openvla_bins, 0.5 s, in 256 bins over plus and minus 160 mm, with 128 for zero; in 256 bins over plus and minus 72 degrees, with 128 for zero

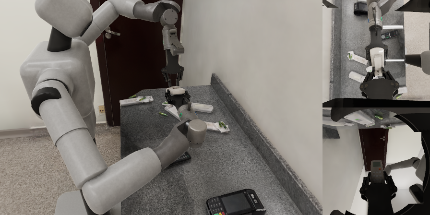R 57 -64 914, -21 -57 79, -98 11 -18, 49. L 52 -96 921, 9 98 15, -98 11 -17, 24. Camera 666, 1 -83 -56

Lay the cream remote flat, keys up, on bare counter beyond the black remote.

128 129 128 128 128 128 104 129 128 129 127 128 127 69
